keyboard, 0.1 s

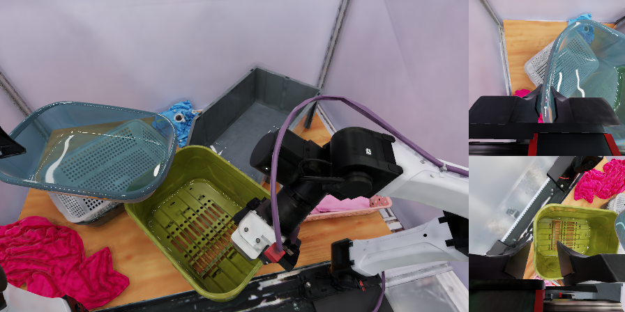R 34 464 172, -57 71 -42, -74 -22 64, 60. L -509 436 393, 7 62 78, 98 -19 6, 17. Camera 717, 0 76 65, 100 0 0

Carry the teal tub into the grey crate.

R> a10 r9 w3 L> d3 w3 e2 x17
